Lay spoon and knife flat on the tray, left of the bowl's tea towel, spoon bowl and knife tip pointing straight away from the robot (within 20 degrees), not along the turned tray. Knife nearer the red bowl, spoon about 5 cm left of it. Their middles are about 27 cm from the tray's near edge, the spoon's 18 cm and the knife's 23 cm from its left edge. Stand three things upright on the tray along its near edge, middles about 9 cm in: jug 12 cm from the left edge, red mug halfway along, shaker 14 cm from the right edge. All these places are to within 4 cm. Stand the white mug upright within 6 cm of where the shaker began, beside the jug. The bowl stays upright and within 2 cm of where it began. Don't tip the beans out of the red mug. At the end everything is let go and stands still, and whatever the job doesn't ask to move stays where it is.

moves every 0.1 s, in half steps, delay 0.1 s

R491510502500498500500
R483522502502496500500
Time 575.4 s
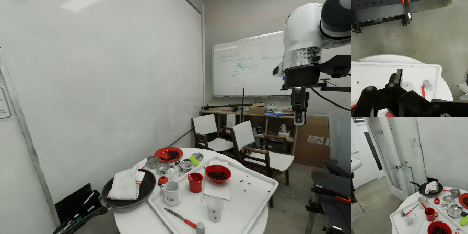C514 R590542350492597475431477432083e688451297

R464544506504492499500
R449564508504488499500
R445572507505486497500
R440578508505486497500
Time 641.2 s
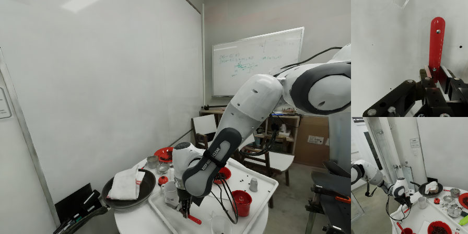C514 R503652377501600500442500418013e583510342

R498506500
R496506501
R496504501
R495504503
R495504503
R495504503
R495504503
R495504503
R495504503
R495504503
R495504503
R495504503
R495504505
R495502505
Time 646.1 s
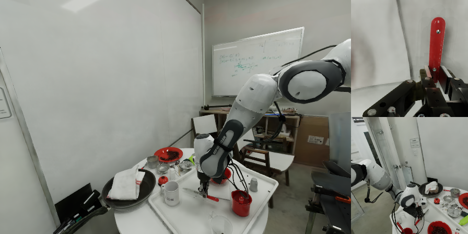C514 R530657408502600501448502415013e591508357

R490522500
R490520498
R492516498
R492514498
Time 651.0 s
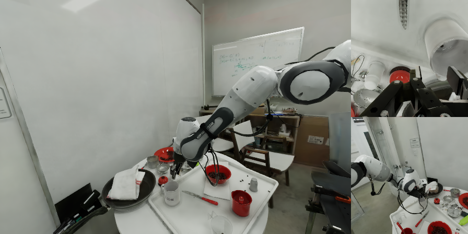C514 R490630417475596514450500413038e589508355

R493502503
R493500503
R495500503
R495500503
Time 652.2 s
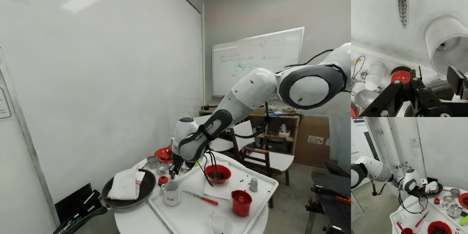C514 R489631418477596515448501415038e588511354

hold
R500508498
R499516498
R499538498
R497556497
R494562499
R492562500
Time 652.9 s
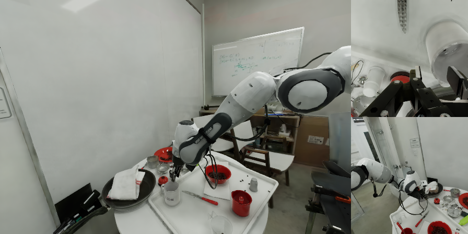C514 R490637417479597514448501415038e588514354

R489548504
R486536505
R486522507
R488514507
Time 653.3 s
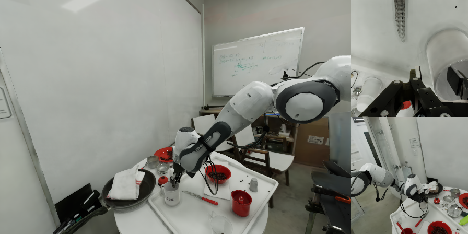C514 R490644417479597514448501414038e587520355

R488508505
R490504506
R492502506
R493500504
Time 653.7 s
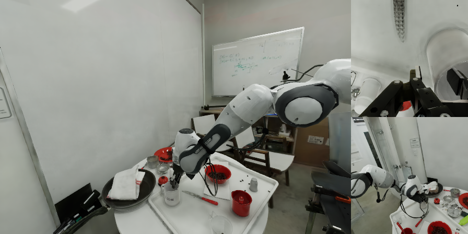C514 R490645417479597514448501414038e587522355

R495500505501502504462
R495500505501502504462
R495500503501500504465
R497502503501500504475
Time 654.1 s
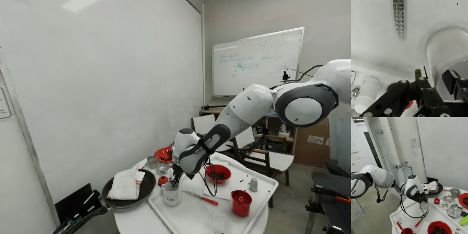C514 R489645417478597514448501415016e587522355

R498502501501500502484
R500500500500500502493
R500500500500500502493
R500500500500500500493
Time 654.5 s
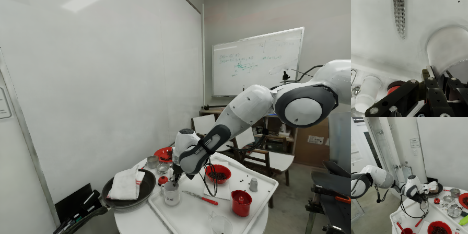C514 R489644418477596515448501415007e587522355

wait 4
R500496498
R500490498
R500474498
R500458498
R500446498
R501434496
R505438495
R510448492
R513462489
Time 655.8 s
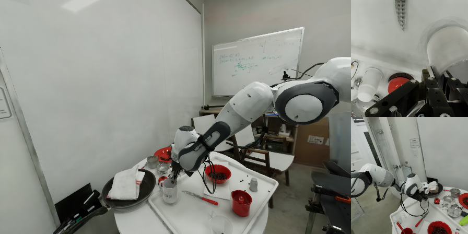C514 R487640419475596516448501415007e587520355

R515470487
R515474487
R513476489
R511482488
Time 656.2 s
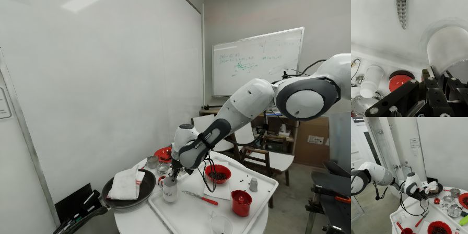C514 R488637419476596516448501415007e588517355

R511490490
R508498494
R505504497
R501506502
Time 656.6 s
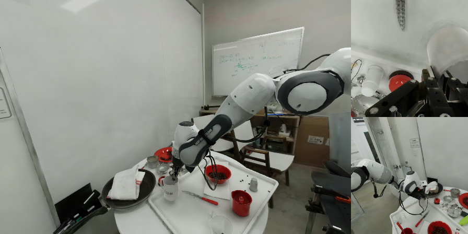C514 R489635417477596515448501415007e588514354

R497504503
R497502505
R495502505
R495502505
R499502498
R505502489500498502493
R517504463500494502493
R531504439500490502493
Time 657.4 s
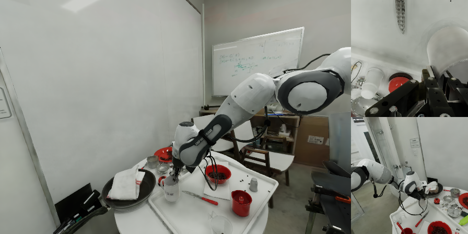C514 R490636416478597514448501415007e588512354

R540502419501486502493
R549498407501482502493
R553492406501482502493
R558488405501482502493
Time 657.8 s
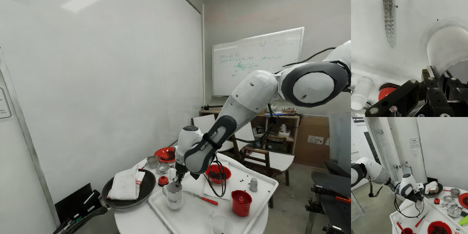C514 R495639405477596513452500412007e588507351

R559486407501480502493
R561486408501480502493
R561486408501480502493
R561486410501482502493
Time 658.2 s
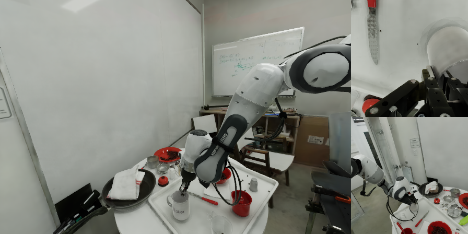C514 R502640391476597511459500409007e588499348

R555486414501482502493
R552488422501482502493
R545488433503484503493
R538488445503486503493
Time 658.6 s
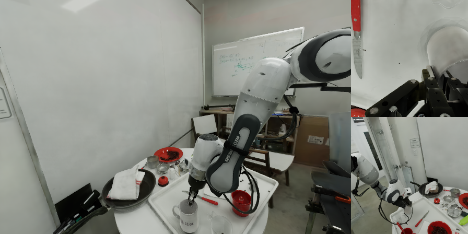C514 R509641379476597508465500406007e589494345

R525486465503490505493
R518494476503490505493
R512498484503490505493
R509504488503492505493
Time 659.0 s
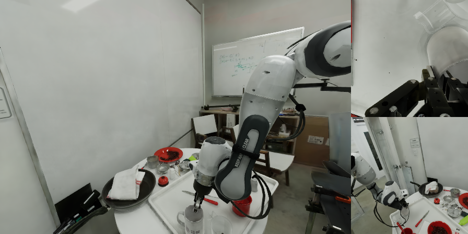C514 R513641373477597508468500405007e589492344

R507504489503492505493
R501506494503492505493
R497510497503494505493
R494514501503494507493
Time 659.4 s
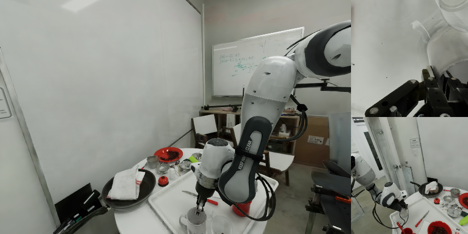C514 R514643372477597507469500405007e589492344

R491512502503494507493
R491514502503494507493
R491512504503496507493
R488510505503496507493
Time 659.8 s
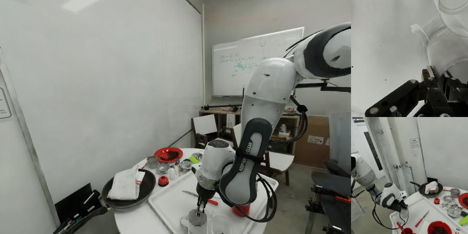C514 R515644371477597507470500405007e589492344

R486508505503496507493
R486506505503496507493
R486506507503496507493
R486504507503496507525
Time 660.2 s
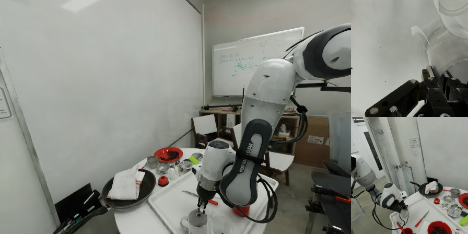C514 R515645371477597507470500405007e589493344

R486504507503496507525
R488506505503496505524
R495510503501498502515
R498512501500498502506
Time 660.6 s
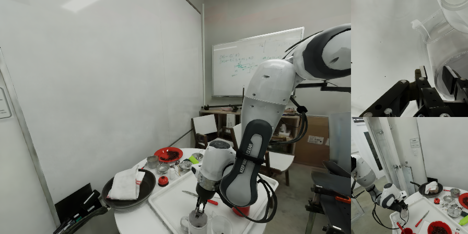C514 R513644372474596508471501404032e589493344

R500510502
R500506502
R499502504
hold
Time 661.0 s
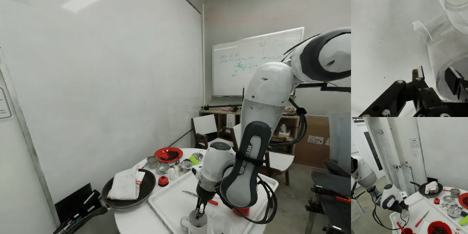C514 R514645372474596508472500404032e589494345

hold
hold
hold
hold
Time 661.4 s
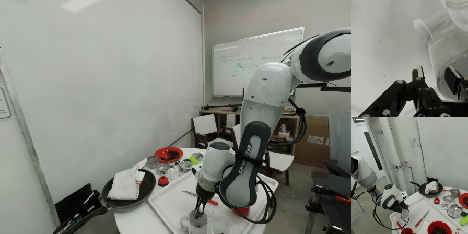C514 R513645372473596508472500404032e589493345

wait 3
R502486499
R502474499
R504446501497508493500
R510422502496516489500
R525422508492530480500
R540430512490542473500
R552448514489548471512
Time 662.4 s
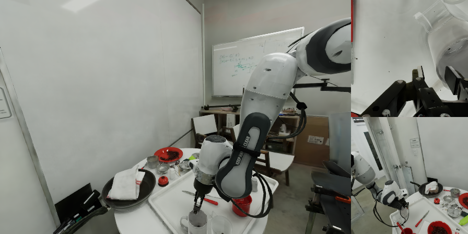C514 R513637375480598507464500407032e591489343

R558462516487550470512
R558474516484552472509
R555480517484554474500
R552482516481554475500
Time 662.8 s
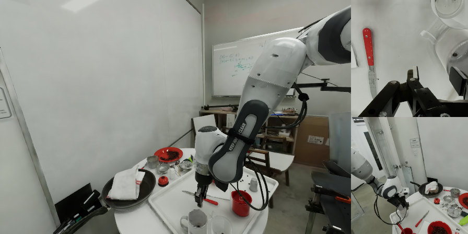C514 R522634378496600503444500417044e592484340

R548482515481554475500
R546480513479552476500
R544480513476554478500
R547480511476554482500
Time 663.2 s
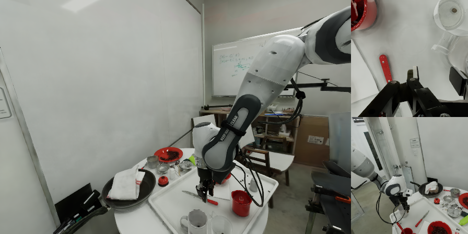C514 R530633381507599493426501432044e593484342

R547482511476554482500
R545482509473554483500
R544482506471554483500
R542484504471554485500
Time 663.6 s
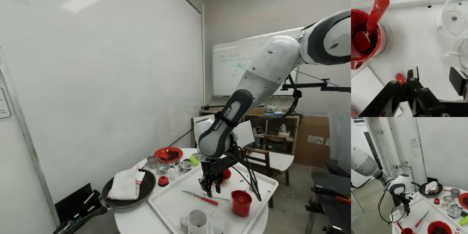C514 R538632384512597479413500451044e596484347

R540484503470554487500
R539488501470552489500
R537488499469552491500
R536490496469554493500
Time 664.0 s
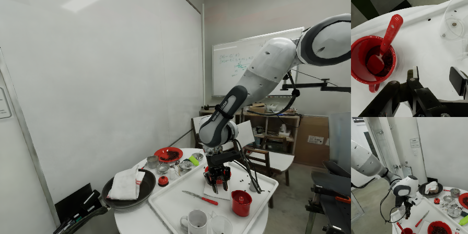C514 R546630386511592463404500473044e599484353

R534490494467554492500
R535490492466554494500
R535488492466554496500
R535486490466554498500
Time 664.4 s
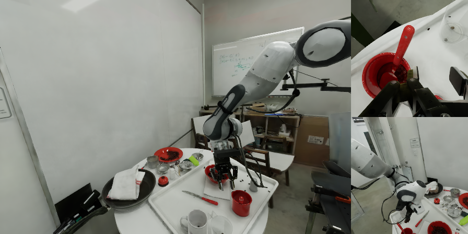C514 R553629388502585448400500496044e604485360

R538486486465552500500
R539484483465552502500
R540484481466552504500
R525486481475538502500
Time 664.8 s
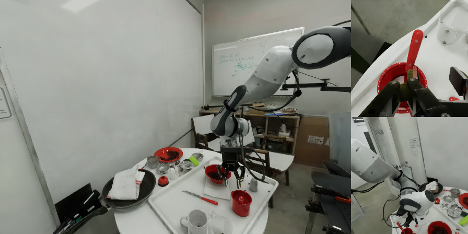C514 R560629388486576436402499520044e609485367

R523486481477536503500
R517488479478532505500
R517488479478532505500
R512488482485524505500
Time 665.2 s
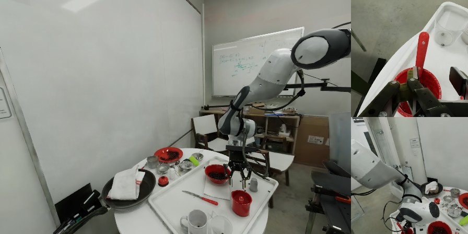C514 R565628388475570433406501535044e614485371

R510492484486522507500
R506496485486520507500
R506498483484522506500
R506500485486520505500
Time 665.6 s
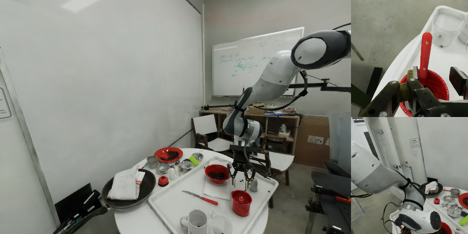C514 R567629388468565432410500543044e617486373

R503500486488518505500
R499500487488516505500
R495498486490514506500
R495496488491512504500
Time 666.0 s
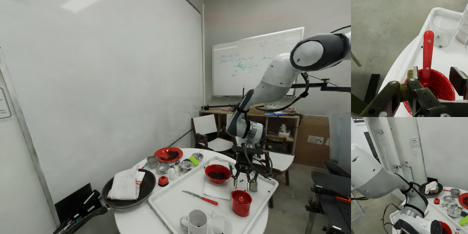C514 R568630387462562431412500548044e618487375

R495494488493510503500
R492492490493508503500
R492492490493508503500
R492490490495506503500
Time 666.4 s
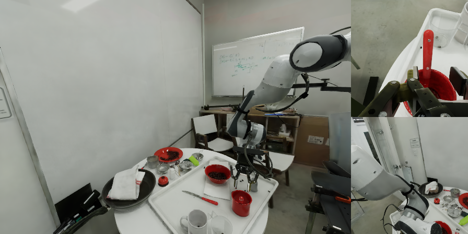C514 R568630387461561431413500550044e619488376

R496494491496506501500
R499496494
R501496496
R500496500
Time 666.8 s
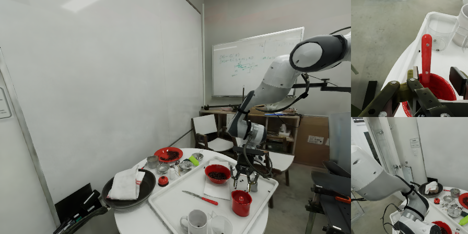C514 R567630386459559431415501552044e619488376

R500496500
R500496500
R500496500
R497504493500496500500
R495510485502494500500
R489524471502488499500
R487538460502484499500
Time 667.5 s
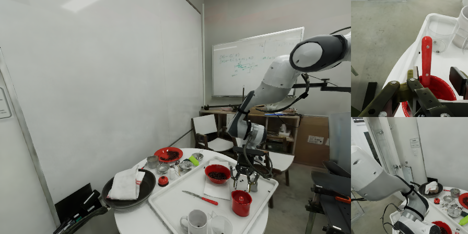C514 R566630384459559430414500551044e618488376

R487544460503486497500
R490548465505488495500
R495546478505492495500
R498538489505494495500
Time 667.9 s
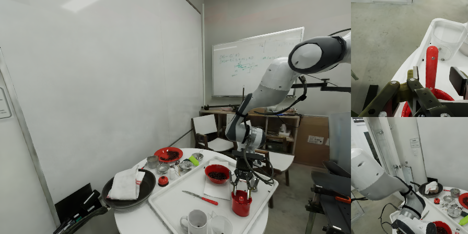C514 R564633378462558428412501547044e616490375

R500532498507496497500
R501528504507496497500
R501524506507496497500
R501524506505498497500
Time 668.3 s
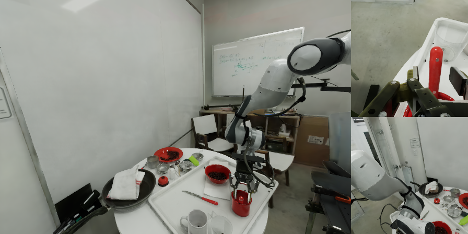C514 R564634377462558428411501546044e616490375

R501524506505498497460
R501524506505498497460
R499520506505498497460
R497516503505498497468
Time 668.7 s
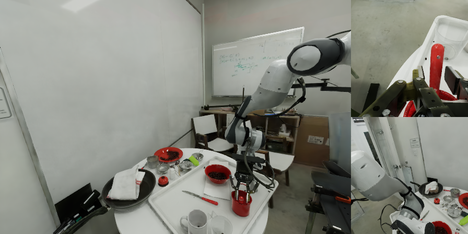C514 R564636377463559428411501546022e615491375

R497510503502498499478
R499506504502498499485
R501504504500500498485
R503504505500500498485
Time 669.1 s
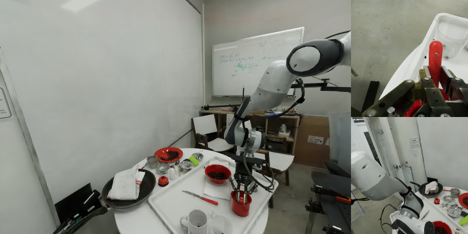C514 R563636377464560429411500546015e614491375

R503504505
R503504503
R503504503
R505504503
R503498503
R504492501
R502476499
R501460496
R500432492
R497404487
R499378479
